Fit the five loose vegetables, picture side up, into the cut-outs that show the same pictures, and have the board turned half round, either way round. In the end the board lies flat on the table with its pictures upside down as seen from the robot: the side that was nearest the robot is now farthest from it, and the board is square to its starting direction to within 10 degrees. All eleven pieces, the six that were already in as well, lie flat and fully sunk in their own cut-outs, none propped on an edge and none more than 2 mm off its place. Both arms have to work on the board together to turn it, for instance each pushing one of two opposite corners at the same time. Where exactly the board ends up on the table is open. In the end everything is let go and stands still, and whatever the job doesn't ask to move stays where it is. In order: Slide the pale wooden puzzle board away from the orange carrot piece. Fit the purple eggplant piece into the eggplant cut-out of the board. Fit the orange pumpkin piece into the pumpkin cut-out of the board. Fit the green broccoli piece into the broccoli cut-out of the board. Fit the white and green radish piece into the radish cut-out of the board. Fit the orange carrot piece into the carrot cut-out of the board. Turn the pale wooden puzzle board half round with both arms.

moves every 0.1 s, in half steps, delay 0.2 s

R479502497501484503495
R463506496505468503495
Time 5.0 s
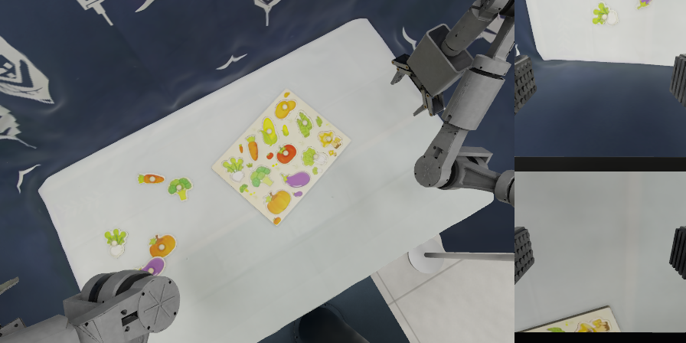C577 R592688336502600498548498412082e589654284 L422631229487595527543530415082e470607234

R434510491508444507493
R407512486510424508493e519524483
R393514482512416507493e527526488
R392518484516410504493
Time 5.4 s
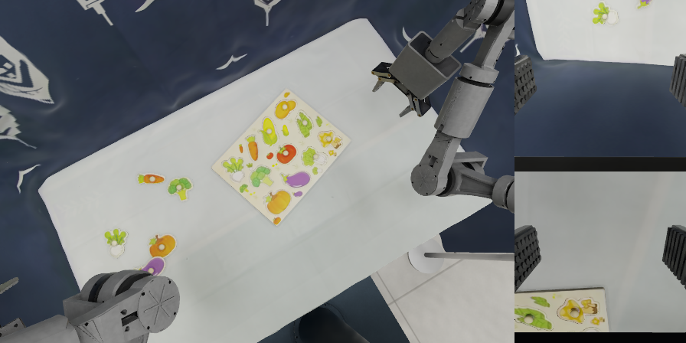C577 R579689334496600502574504433075e588656281 L421631229487595527543530415082e470607234

R390516485519412503493
R389516482519412503493e523512504
R387516481521410500493e530508516
R391518483523410499493
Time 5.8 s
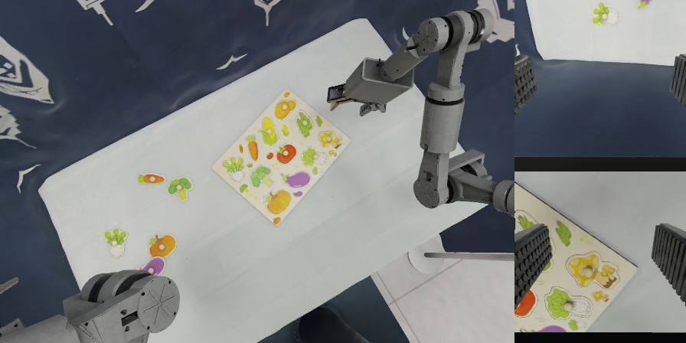C577 R554691330487599509599513496063e590659278 L421631229487595527543530415082e470607234

R400516483523420499493
R408514484523430499493
R434510491517452498493e518490530
R463510493511470497495e521490537
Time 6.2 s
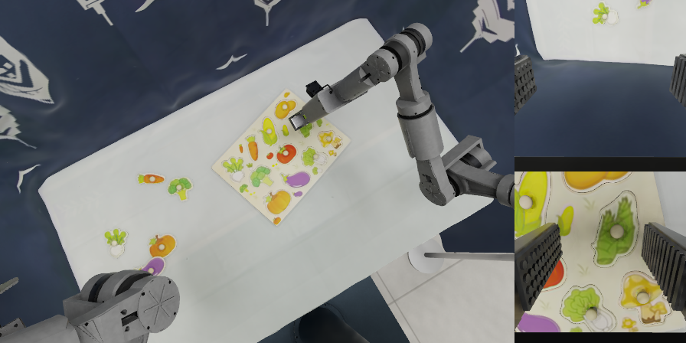C577 R530695326479597515581509558053e594660280 L421631229487595527543530415082e470607234

R487506502506484497493
R501504503503498499493
R502502501502500501493
R502502501500500500493
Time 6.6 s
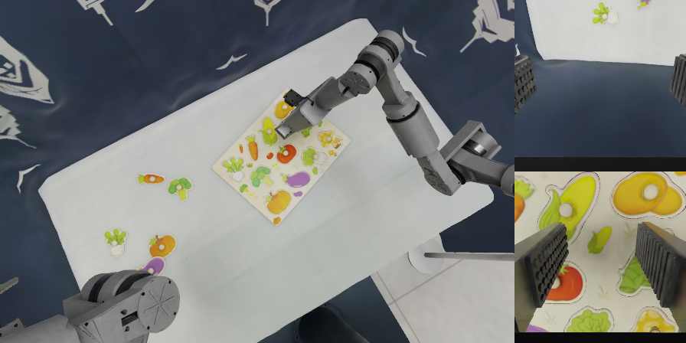C577 R523696325476596517567504574043e595658284 L421631229487595527543530415082e470607234

R503504504501500498493
R502504501501500498493
hold
hold
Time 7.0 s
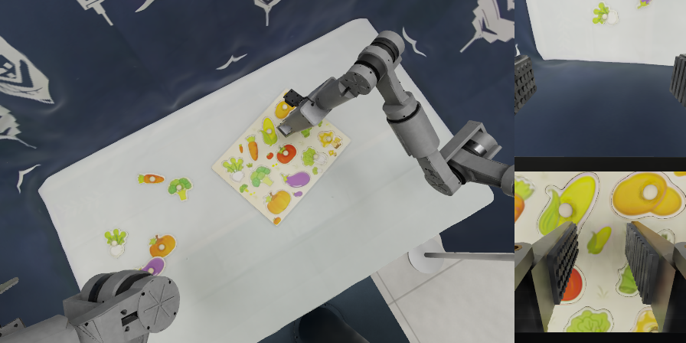C577 R523696325476596517567503574031e596658284 L421631229487595527543530415082e470607234

hold
R489504512500500500495
R479506522500500500495
R457510540500500500493
R439514558501498498493e466446536
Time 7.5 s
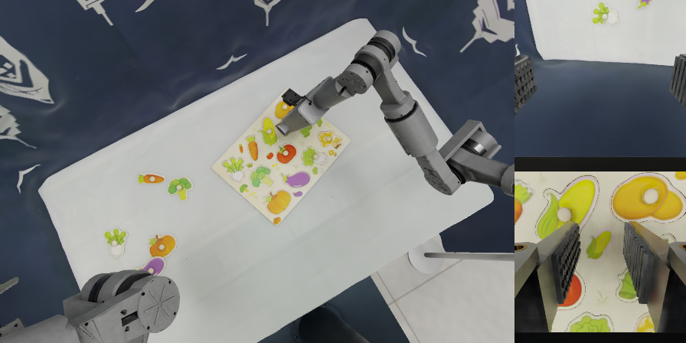C577 R521697327476596517567503574027e594656285 L421631229487595527543530415082e470607234

R437520561499498497495e462436541
R436516563501498498493
R464528533499500497493
R484528507498500499495
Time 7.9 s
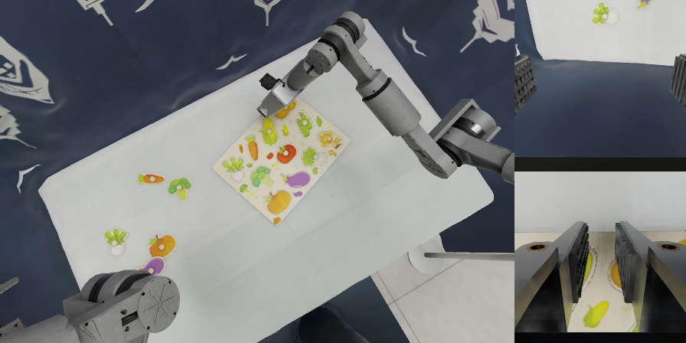C577 R509701339477596517567502575017e588647290 L421631229487595527543530415082e470607234

R498530499498500499495
R504524497498500499495
R508516493500500500495e516508509
R510510490500500500496e520510509
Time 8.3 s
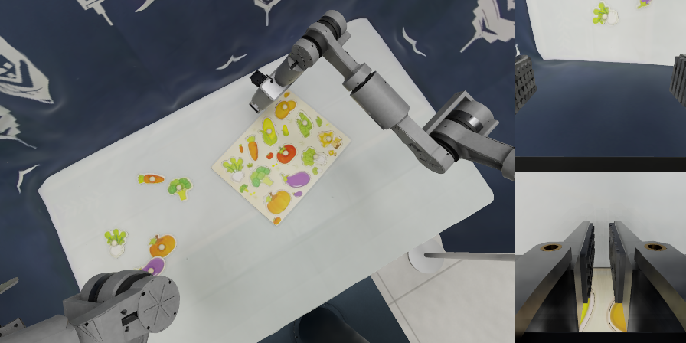C577 R505706342478596517567503574006e585643291 L421631229487595527543530415082e470607234

R512506486499500497500
R513502480496500495500
R513500464491498491500
R513500452489500487507
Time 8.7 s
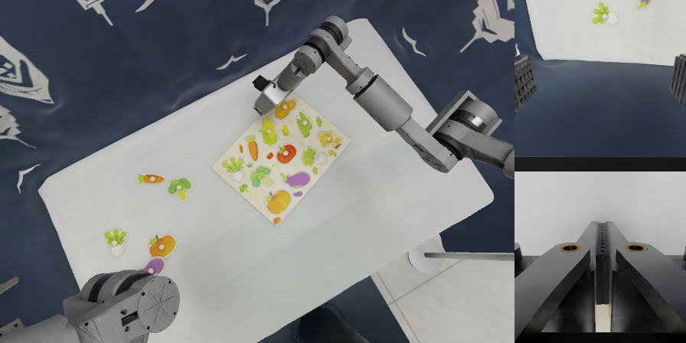C577 R507708339478596516566503575000e587645292 L421631229487595527543530415082e470607234

R512500449489500487500
R513500452491498488500
R510500469493500492500e496490507
R506500481496500495500e501490510
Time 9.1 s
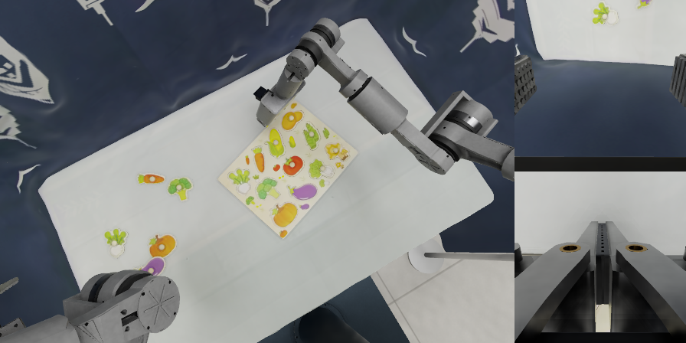C577 R510708329487599508566502575000e585643291 L421631229487595527543530415082e470607234

R501494498
R495490509
R493480508
R495470504
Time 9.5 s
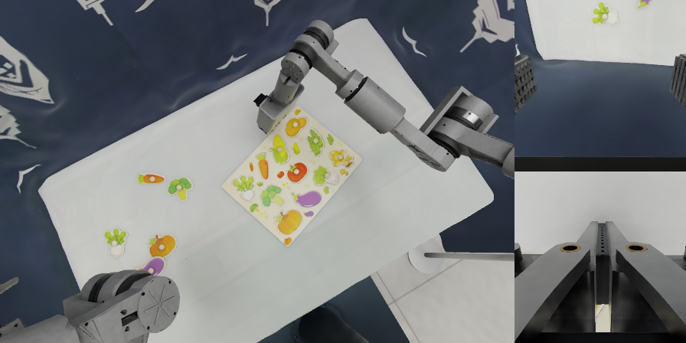C577 R512708326491599505566502575000e584641292 L421631229487595527543530415082e470607234

R511456517501500498500
R525446530499500497500
R556462547497502494500e529478543
R586482559493502492500e544488549
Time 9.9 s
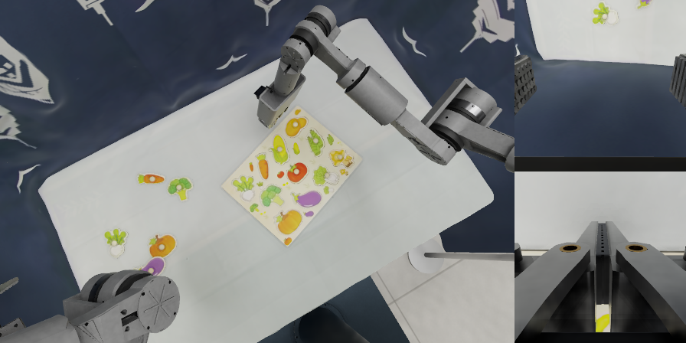C577 R513701328492600504566502575000e584638295 L421631229487595527543530415082e470607234

R587490557495500493500
R579492551496502491500
R556494535497502494500
R535494524
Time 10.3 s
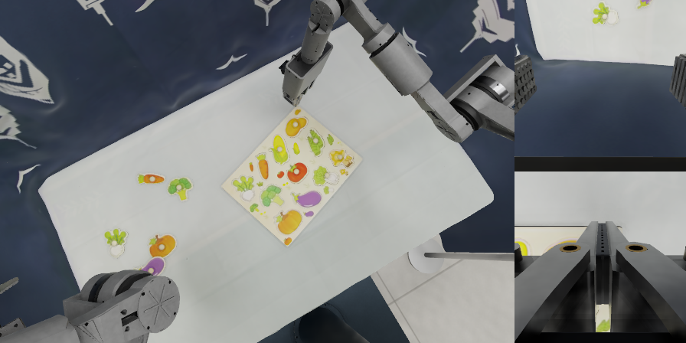C577 R529696340497600500567501574000e591635304 L421631229487595527543530415082e470607234

R518498512
R505500503
hold
hold
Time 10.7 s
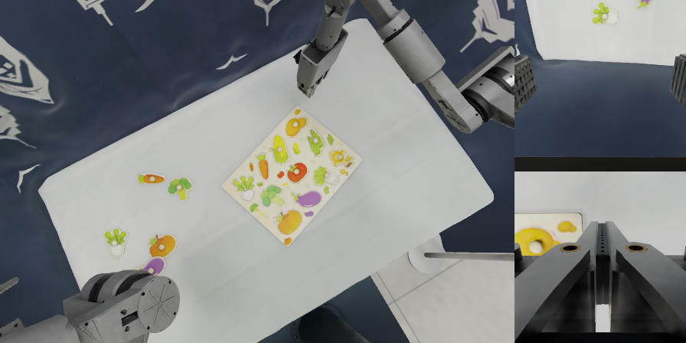C577 R536695344499600499567501574000e595634307 L421631229487595527543530415082e470607234

L500502500e500500500
L502506496496498495500e500500500
L504510493490496490500e500498500
L505516491484496487500e500498500
L509522489479496484500e500500500
L509526487476496482500e498500499
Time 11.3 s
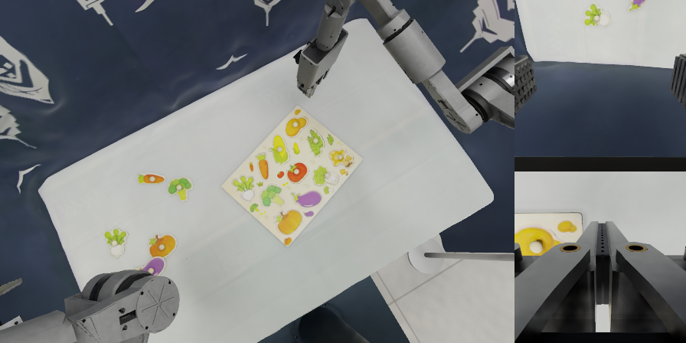C577 R536695344499600499567501574000e595634307 L422633228491597522546524414082e470607234

L511528483470496479500e498498499
L512528482467496477500e497496501
L512528482464498478500e496496500
L512530482461500476500e496498500
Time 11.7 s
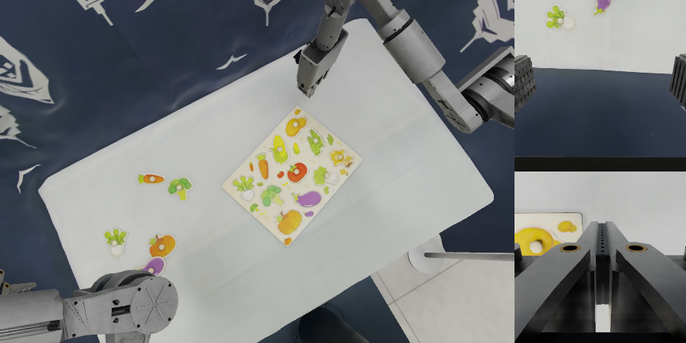C577 R536695344499600499567501574000e595634307 L424638225505600502551499414082e470606234

L511528483460502478500e496496500
L509528487458506481500e497498501
L508528490457512483500e497500501
L506528497459516484500e496500500
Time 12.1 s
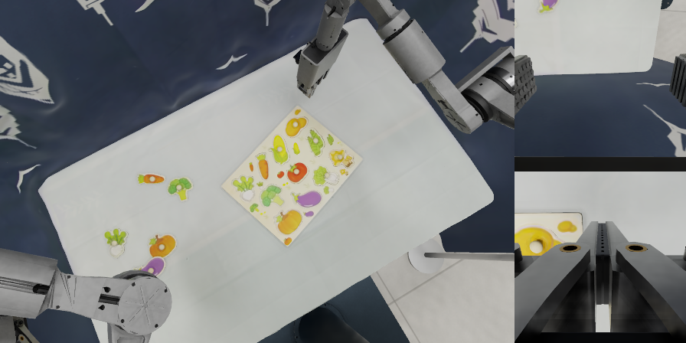C577 R536695344499600499567501574000e595634307 L426644221520594472549465420082e469606234

L504530502461518488500e496500500
L503532511465524490500e496502500
L505534521468528492500e496502500
L506538531475532495500e497502501
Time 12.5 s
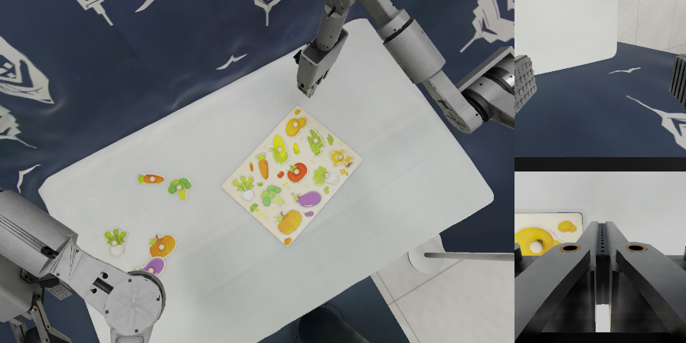C577 R536695344499600499567501574000e595634307 L427650220524578442535438430082e467606234

L508542539481534497500e498504499
L512544548488536498500e496504500
L518544558494536499500e496504500
L528542566503536499500e496504500
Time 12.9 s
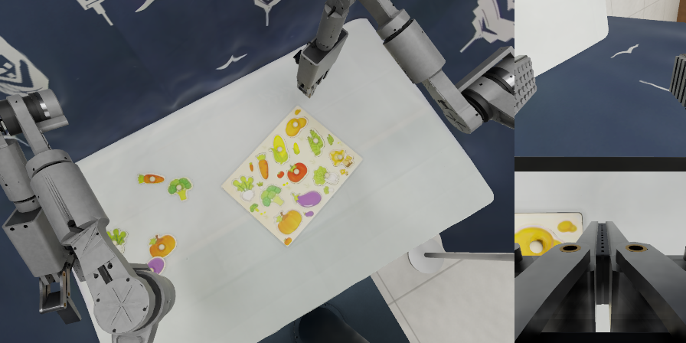C577 R536695344499600499567501574000e595634307 L428658227509566425518425436082e466606234

L536544572511534497500e498506499
L541538575514530499500e493504501
L548532579520528497500e493504501
L554526580523524495500e496504500
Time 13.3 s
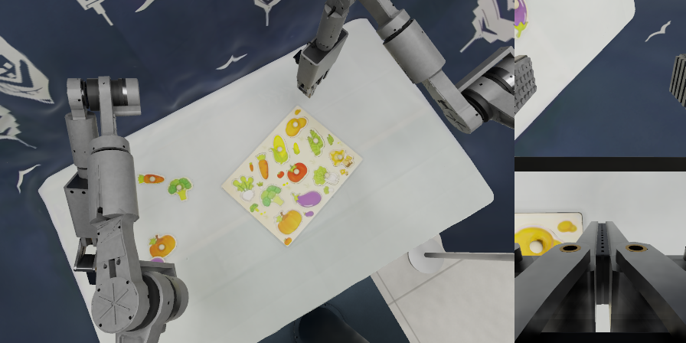C577 R536695344499600499567501574000e595634307 L434667242489568428501427431082e466607234

L552516579526520498500e496504500
L555508578527516497500e497504501
L558502573529512493500e499510502
L568500567527508488500e494512499
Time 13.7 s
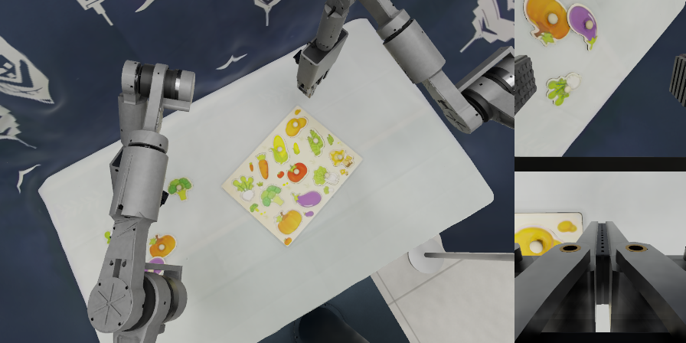C577 R536695344499600499567501574000e595634307 L445672259479580444488441420082e464608234

L555494558525506491500e500504500
L545486550524504493500e496506498
L536488543520502493500e498504499
L530488533515502494500e502500501
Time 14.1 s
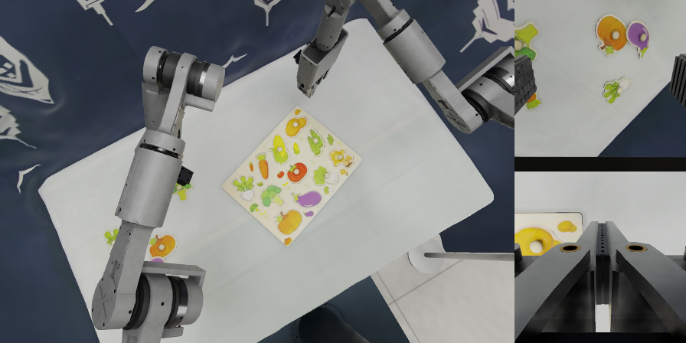C577 R536695344499600499567501574000e595634307 L457671274481591463480460411082e464609234

L521490523512500495500e500500500
L513494514506500497500e500502500
L504500505e502500501
L502500501
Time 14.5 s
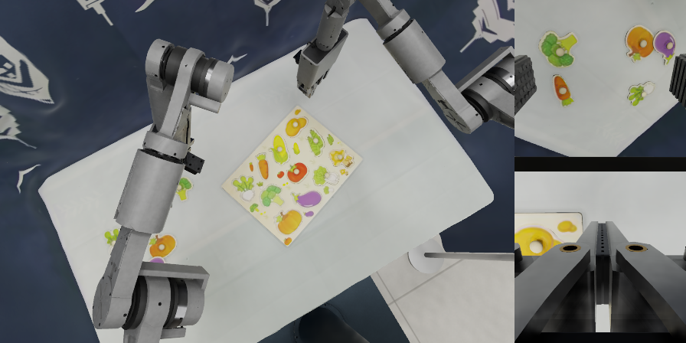C577 R536695344499600499567501574000e595634307 L462668280484595473478470407082e464610234

hold
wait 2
L501502498e498506499
L502510496501502498500e493518496
L502520492502504496500e489534491
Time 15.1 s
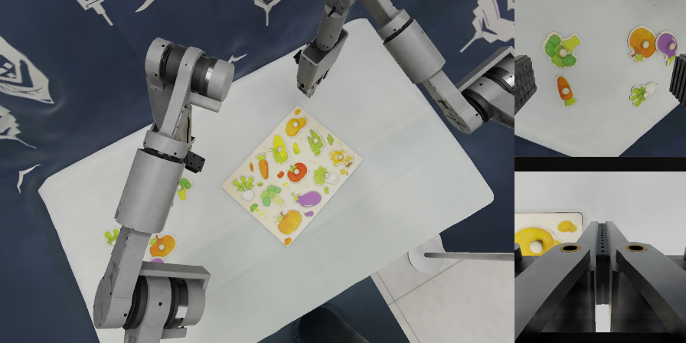C577 R536695344499600499567501574000e595634307 L463668281485595474478471407082e464611234

L503530486503506495500e485552485
L505536482504506493500e484564480
L499540477505502491500e482574474
L493542471509500489500e480582466
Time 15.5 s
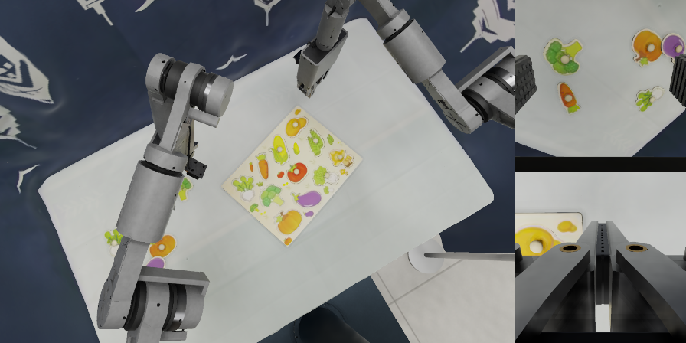C577 R536695344499600499567501574000e595634307 L463673279486596476474473407082e462618231

L490542465511496488500e480590457
L482542458513490489500e481590451
L471542450513486489500e483590443
L464538441513480489500e488586439
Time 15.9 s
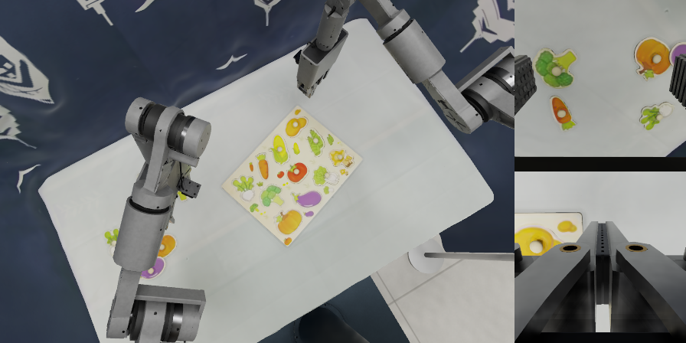C577 R536695344499600499567501574000e595634307 L461681272493598483473482405082e458635224

L457536433513476489500e490582435
L454536427510472490500e494574433
L452534421509470491500e495566434
L452528421507470495500e498558437
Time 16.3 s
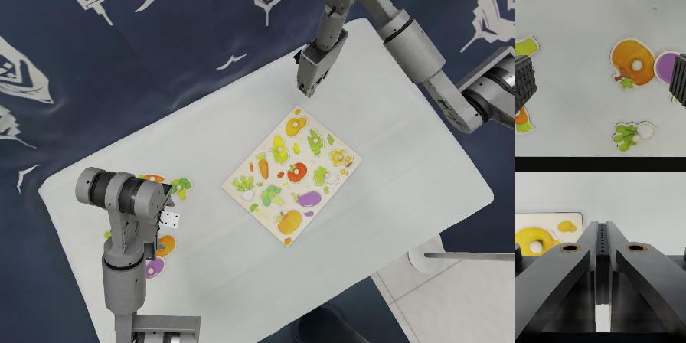C577 R536695344499600499567501574000e595634307 L453688260503600493487493401082e455653211

L459526425506472497500e501548444
L466522433505476496500e502538451
L476516448502482496500e501526464
L487510470501490498500e500514479
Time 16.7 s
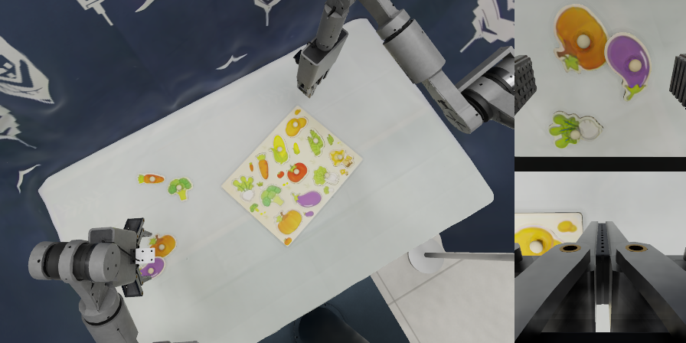C577 R536695344499600499567501574000e595634307 L443693244507600500508500400082e455664199

L495504488e500506491
L497500496
hold
hold
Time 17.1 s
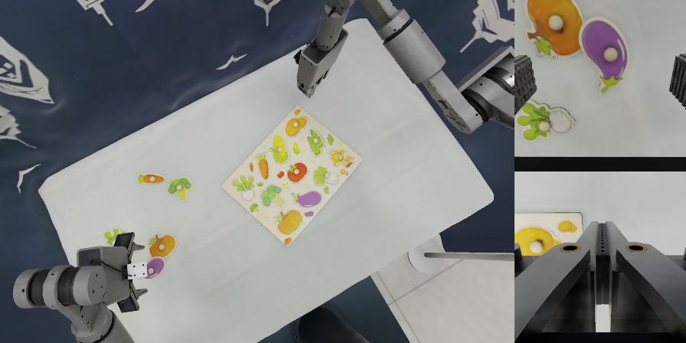C577 R536695344499600499567501574000e595634307 L441695239508600502514500401082e455667195

hold
L500516496503498499460
L501530494505496498460
L501548489505496498460
L501560487505494498479e482534429
L501546489e471524441
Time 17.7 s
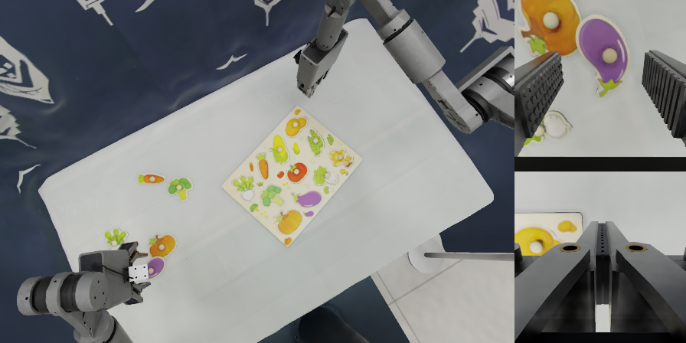C577 R536695344499600499567501574000e595634307 L441699238509599505516503401043e455670191

L499528493500500500505
L499512497
hold
hold
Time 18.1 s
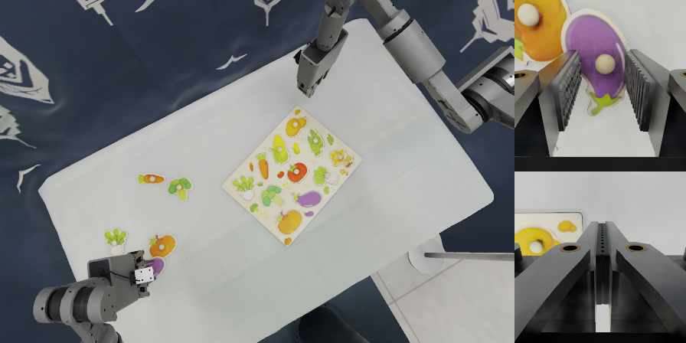C577 R536695344499600499567501574000e595634307 L441707237510599508519506402029e453674181

hold
L500498500500500500495
L500496500500500500495
L500498500500500500495
L500498500500500500493e483500493
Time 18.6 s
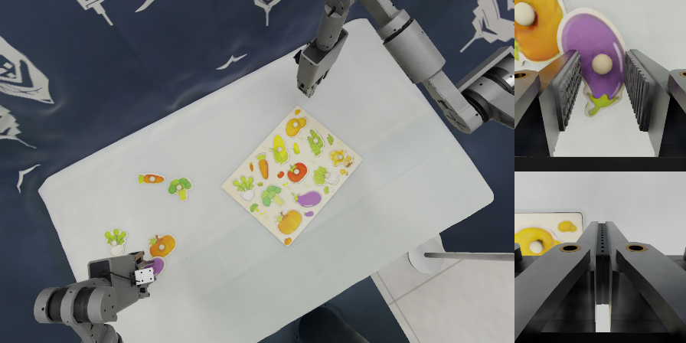C577 R536695344499600499567501574000e595634307 L441707236510599507519505402027e453674181

L500500500500500500493e483500493
L498500499499500502493
L500498500500500500493
L500500500500500500495
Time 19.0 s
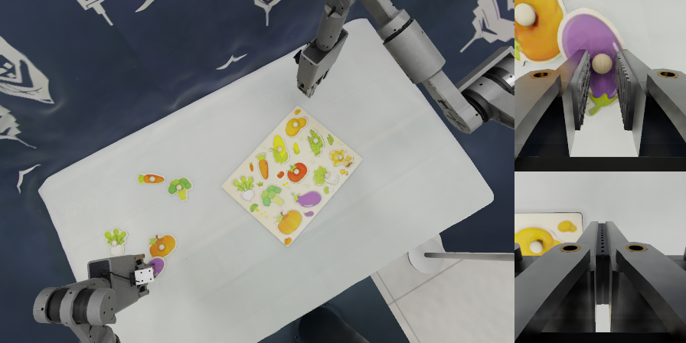C577 R536695344499600499567501574000e595634307 L441707237509599507518505402016e451674181

L500482500500500500495
L500460500500500500495
L500454504502500501495
L500456504502500501495e467482518
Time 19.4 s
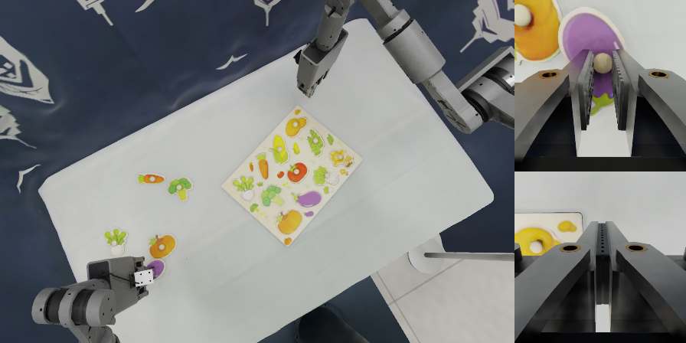C577 R536695344499600499567501574000e595634307 L441705236509599506518504402012e450673182

L501474503500500500507e468488508
L495492502
hold
hold
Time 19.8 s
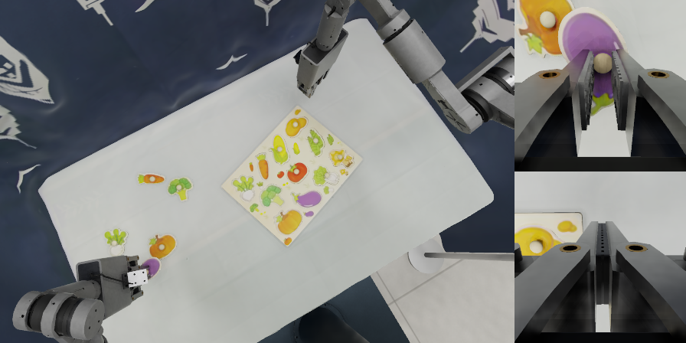C577 R536695344499600499567501574000e595634307 L441698236509599507519505402011e446670186

hold
L509498509502502501500e499498502
L531492535504510500500e501492514
L563484569507520499500e504482534
L595476593510528499500e506470551
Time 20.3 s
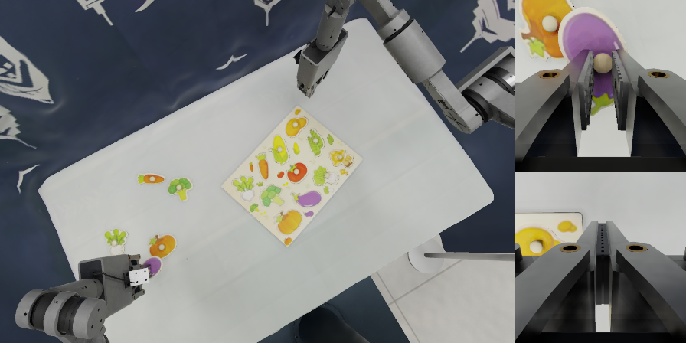C577 R536695344499600499567501574000e595634307 L442697238509599508517506402012e446669187

L627472602511534497500e509460562
L653470603510538499500e515450572
L671472587507538499500e520438580
L680478567503536499500e524430582
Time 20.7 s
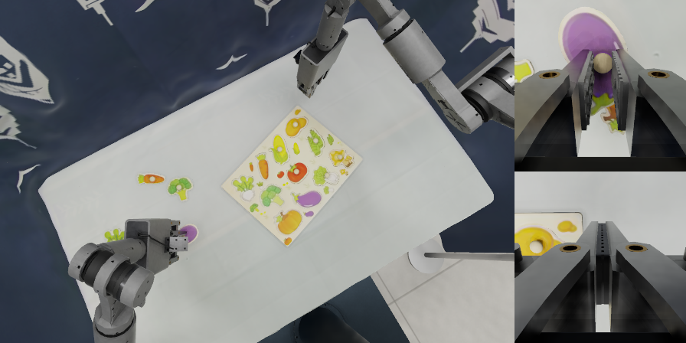C577 R536695344499600499567501574000e595634307 L466692258514598513495513401012e448662198

L677490547499532502500e529422580
L663502528497526505500e534416576
L640512515494516506500e538412569
L612518512493508508500e540410561
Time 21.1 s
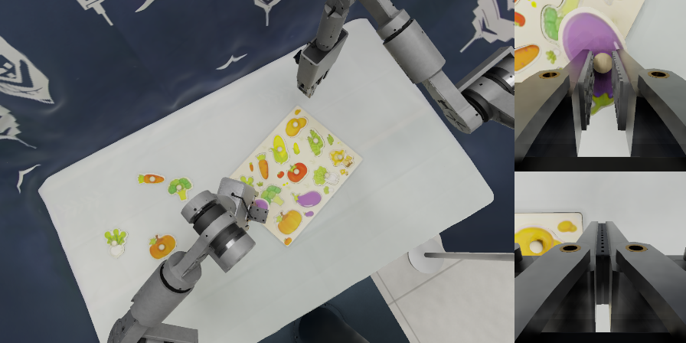C577 R536695344499600499567501574000e595634307 L505690272518598510471515406012e454647214

L584524514494500511500e543412551
L559524521496492511500e543418542
L541520529501488510500e541424534
L523512533504486509500e533438523
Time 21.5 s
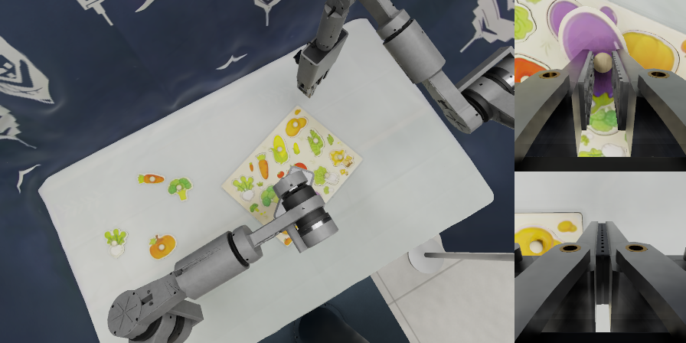C577 R536695344499600499567501574000e595634307 L529694274514599504467508406012e462630226

L511508534503486506500e530448516
L504506530504488505500e521462512
L498502520503494504500e515478506
L499500506e506492501
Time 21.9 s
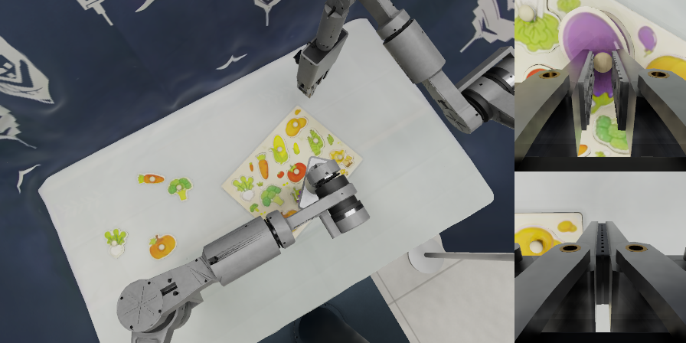C577 R536695344499600499567501574000e595634307 L534697281509599507477509403012e469617231

hold
hold
hold
hold
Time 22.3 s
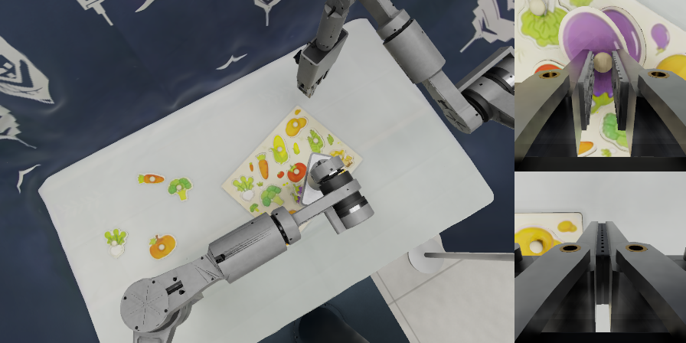C577 R536695344499600499567501574000e595634307 L534697283508599507478509403012e470615232

L497518496500494500500
L495534493498490499500
L495534488
L500524488e492496502
L499512493e494488503
L494504499
